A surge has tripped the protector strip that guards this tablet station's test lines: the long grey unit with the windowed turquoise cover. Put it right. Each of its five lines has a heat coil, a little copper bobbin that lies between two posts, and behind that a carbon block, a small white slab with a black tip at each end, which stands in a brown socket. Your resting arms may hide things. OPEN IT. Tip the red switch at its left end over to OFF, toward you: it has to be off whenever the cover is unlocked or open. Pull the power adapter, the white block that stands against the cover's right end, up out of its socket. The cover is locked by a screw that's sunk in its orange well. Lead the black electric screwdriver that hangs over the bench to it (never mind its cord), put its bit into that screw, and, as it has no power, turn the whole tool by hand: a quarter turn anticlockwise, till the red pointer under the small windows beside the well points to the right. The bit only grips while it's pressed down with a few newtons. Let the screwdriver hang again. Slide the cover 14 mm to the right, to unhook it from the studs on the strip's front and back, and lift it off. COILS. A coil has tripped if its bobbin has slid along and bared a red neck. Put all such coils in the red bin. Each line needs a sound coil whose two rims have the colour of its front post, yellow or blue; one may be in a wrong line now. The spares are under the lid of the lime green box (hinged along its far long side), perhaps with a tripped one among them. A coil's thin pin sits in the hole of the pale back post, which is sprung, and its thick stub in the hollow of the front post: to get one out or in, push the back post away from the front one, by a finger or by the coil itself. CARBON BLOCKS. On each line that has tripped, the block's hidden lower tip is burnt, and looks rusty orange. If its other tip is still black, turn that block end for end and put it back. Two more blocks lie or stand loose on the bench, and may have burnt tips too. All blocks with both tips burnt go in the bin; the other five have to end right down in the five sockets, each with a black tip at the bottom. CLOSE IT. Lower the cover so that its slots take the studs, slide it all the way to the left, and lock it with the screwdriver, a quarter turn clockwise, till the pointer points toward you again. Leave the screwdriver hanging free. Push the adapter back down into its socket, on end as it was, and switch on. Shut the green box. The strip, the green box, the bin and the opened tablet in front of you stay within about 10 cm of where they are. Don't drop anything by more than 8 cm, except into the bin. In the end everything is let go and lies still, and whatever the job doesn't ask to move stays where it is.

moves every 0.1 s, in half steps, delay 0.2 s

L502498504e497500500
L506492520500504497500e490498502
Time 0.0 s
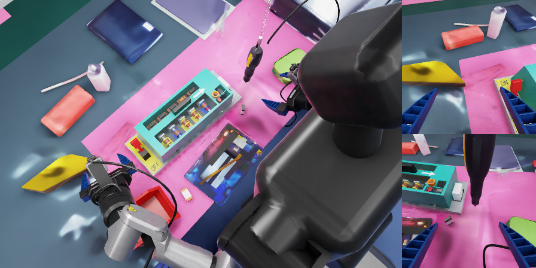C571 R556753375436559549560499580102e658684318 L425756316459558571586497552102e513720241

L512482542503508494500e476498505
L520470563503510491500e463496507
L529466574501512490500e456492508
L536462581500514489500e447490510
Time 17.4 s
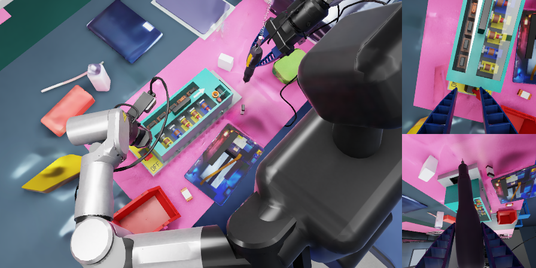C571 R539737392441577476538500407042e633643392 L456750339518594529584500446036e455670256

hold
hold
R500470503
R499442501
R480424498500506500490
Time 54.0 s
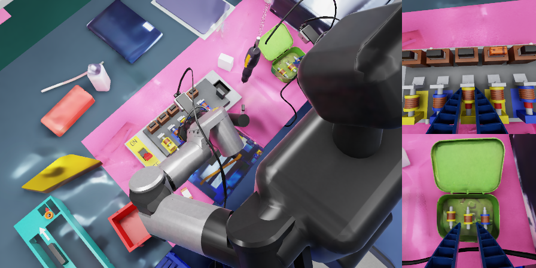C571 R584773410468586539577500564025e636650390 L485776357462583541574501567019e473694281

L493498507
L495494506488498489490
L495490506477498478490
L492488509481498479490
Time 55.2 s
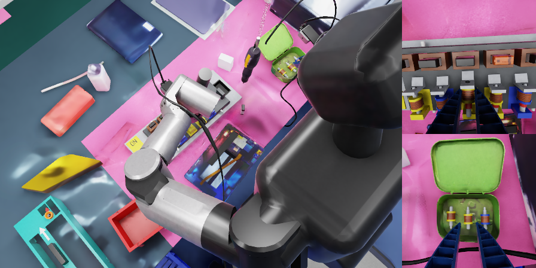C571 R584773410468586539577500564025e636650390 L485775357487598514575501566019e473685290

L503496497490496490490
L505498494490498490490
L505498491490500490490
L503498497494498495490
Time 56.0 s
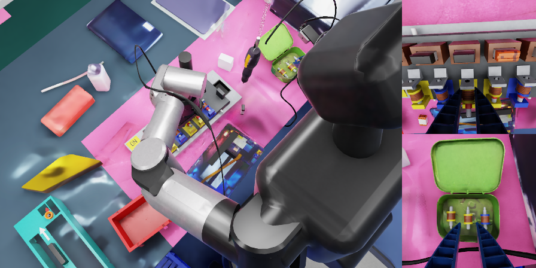C571 R584773410468586539577500564025e636650390 L488774354502600497575500567019e476684295

L500490497
L496494502
L496498502
L496498502
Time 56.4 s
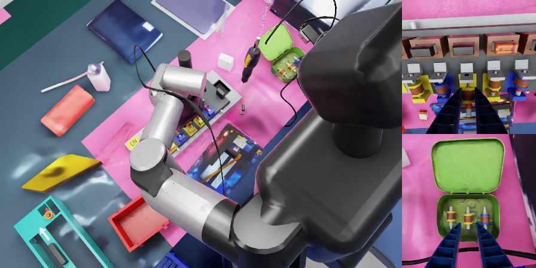C571 R584773410468586539577500564025e636650390 L489773353504600496575500567019e476683295

L496498502
L496498502
hold
hold
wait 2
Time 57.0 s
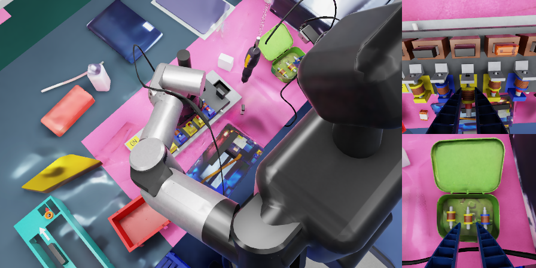C571 R584773410468586539577500564025e636650390 L488772353504600496574500567019e476683295

L498472496
L498444493500500503490
L479446455506496511490
L462462418512490517490
L452482388510488518490
L456492384510490518490
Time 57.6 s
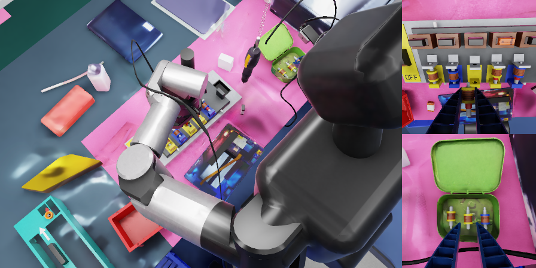C571 R584773410468586539577500564025e636650390 L487764350500600498573501568019e470680291

L456500381510490518490
L457502382512490517490
L459502384512490517490
L460502382512488517490
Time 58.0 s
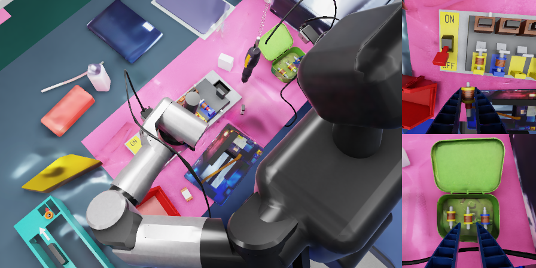C571 R584773410468586539577500564025e636650390 L474760326483598508565505576019e458676264

L461502381512488517490
L460502379512488517490
L460500379512488514490
L461498378512490514490
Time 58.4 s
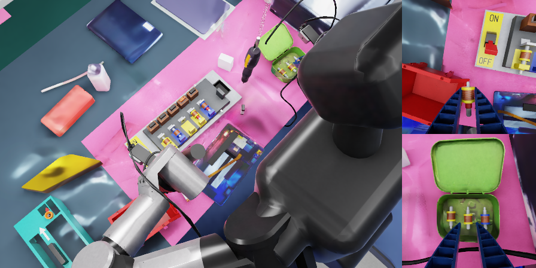C571 R584773410468586539577500564025e636650390 L464759303469594516557505582019e457669240

L460500379513490515490
L464504378512488514490
L474536417506492508490
L483566457
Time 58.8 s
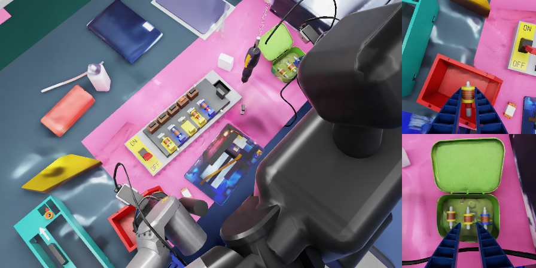C571 R584773410468586539577500564025e636650390 L454758281456586524550501587019e462658220

L488572489
L491568497
L499540501
L506514497
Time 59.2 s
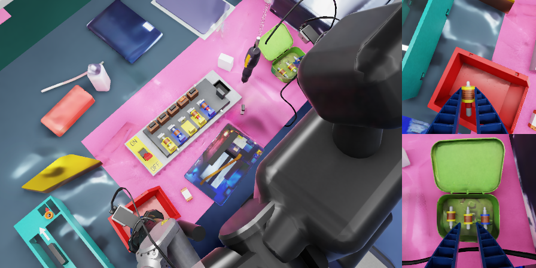C571 R584773410468586539577500564025e636650390 L449769274453585524548502588019e464660216

L506504497
L504504496
L506504497
L506502497
L503502497
hold
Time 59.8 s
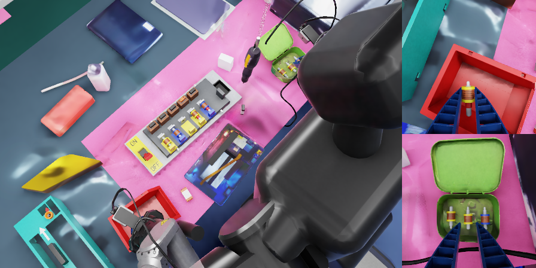C571 R584773410468586539577500564025e636650390 L449772274453585524548501588019e464664217

hold
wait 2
R496522504
R495540506
R494532503
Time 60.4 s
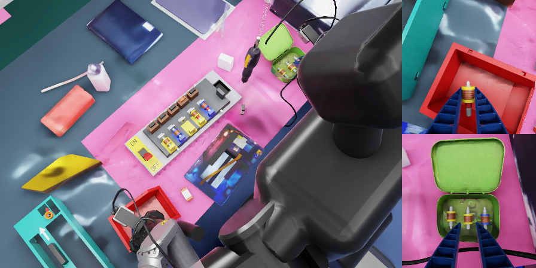C571 R584773411468586539577500564025e636651390 L449772274453585524548501588019e464664217

R496526504
R493526507
R495524506
R496516504
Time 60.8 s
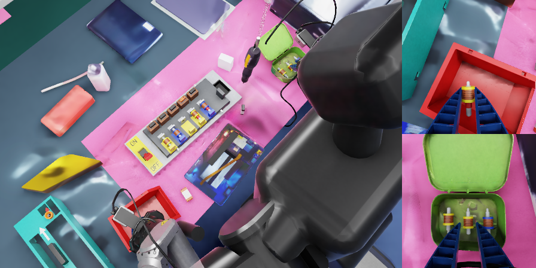C571 R583780411468586539577500564025e634657391 L449772274453585524548501588019e464664217

R499514504
R496512504
R496510504
R496510504
